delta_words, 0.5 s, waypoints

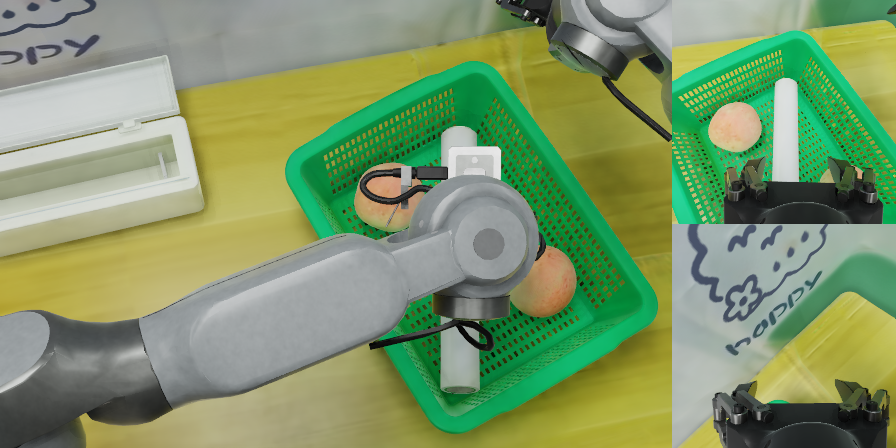R 219 889 565, 1 88 47, 85 24 -46, 89. L 141 952 375, 12 89 43, 99 -12 -4, 72. Camera 1091, 0 93 37, 100 0 0

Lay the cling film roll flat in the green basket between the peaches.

R right 0 tipaway 0 open 1 L right 2 up 50 away 3 tipaway 0 open 17
